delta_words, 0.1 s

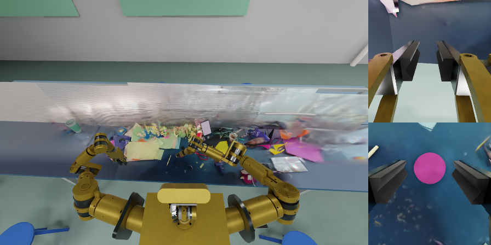R -40 1175 617, -20 90 40, 91 1 42, 62. L -494 1070 483, 1 100 2, 100 -1 1, 24. Camera 1211, -1 77 64, 100 2 0

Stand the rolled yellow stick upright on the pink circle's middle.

R right 27 up 28 near 9 ccw 7 open 2 L right 0 tipaway 0 open 1
